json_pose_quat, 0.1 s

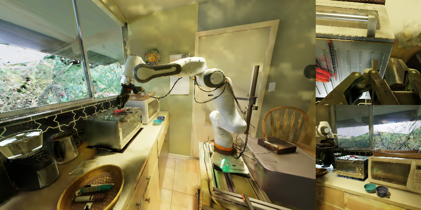R 682 240 579, 39 7 -92, -21 98 -1, 34. Camera 197 759 733, 36 -91 -22, -93 -36 -3
{"arm": {"position": [0.682, 0.240, 0.579], "rotation": [0.202, -0.102, 0.974, 0.016], "gripper": 0.034}}

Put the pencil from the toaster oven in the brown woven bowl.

{"arm": {"position": [0.741, 0.176, 0.582], "rotation": [0.194, -0.071, 0.978, 0.011]}}
